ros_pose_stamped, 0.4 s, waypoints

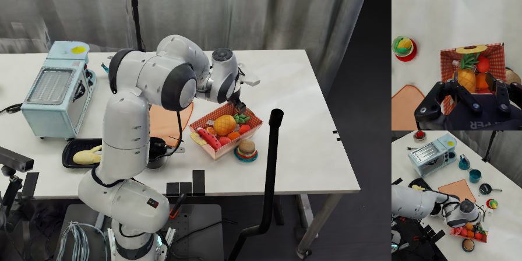R 543 -364 151, 21 -23 -95, -84 -53 -6, 63. Camera -450 -179 1157, 65 -1 -76, -2 -100 0
pose: {position: {x: 0.5430, y: -0.3636, z: 0.1509}, orientation: {x: 0.862, y: -0.480, z: 0.151, w: 0.049}}
gripper: {position: 0.0630}

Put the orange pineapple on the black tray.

pose: {position: {x: 0.5611, y: -0.3880, z: 0.0701}, orientation: {x: 0.871, y: -0.465, z: 0.152, w: 0.046}}
gripper: {position: 0.0636}
